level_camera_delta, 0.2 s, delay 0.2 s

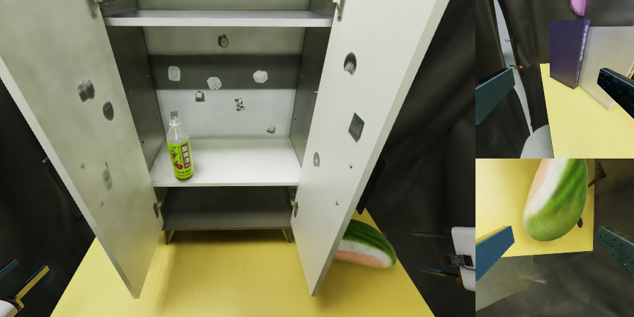R 567 643 400, -48 65 58, -7 -69 72, 94. L -586 614 333, 19 13 97, 98 -1 -19, 94. Base. Camera 812, 0 58 81, 100 0 0

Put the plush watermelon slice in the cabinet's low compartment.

R487495519488513509499 L500500500 B500500500
